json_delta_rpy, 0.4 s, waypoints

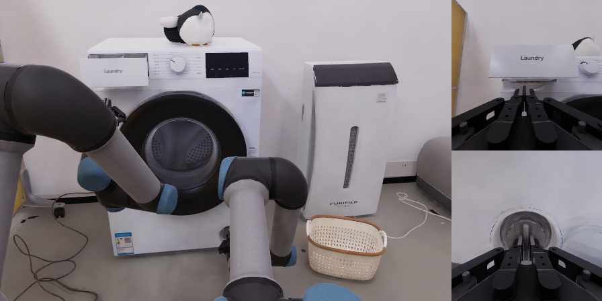R 813 -200 86, 100 0 0, 0 -98 21, 8. L 643 202 719, 93 0 37, 0 -100 0, 1. Camera -414 0 991, 91 -13 -38, -14 -99 0

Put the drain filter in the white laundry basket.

{"right": {"position": {"x": -36.6, "y": 0.0, "z": 0.2}, "rotation": {"roll": -0.4, "pitch": 0.1, "yaw": 0.0}, "grip": 0.00}, "left": {"position": {"x": -51.7, "y": 22.7, "z": -8.9}, "rotation": {"roll": 7.6, "pitch": 18.9, "yaw": -2.9}, "grip": 0.49}}
